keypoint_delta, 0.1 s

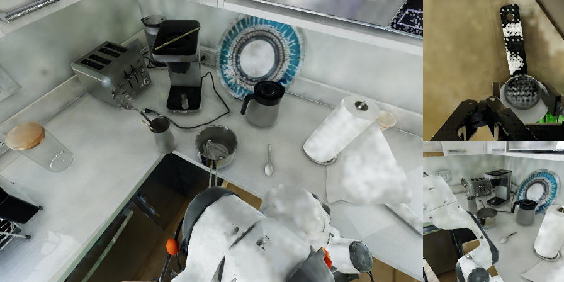R 342 901 78, -8 99 12, -95 -4 -31, 52. Camera 763, 0 83 56, 100 0 0

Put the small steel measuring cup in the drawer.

R514502500473497488549503512
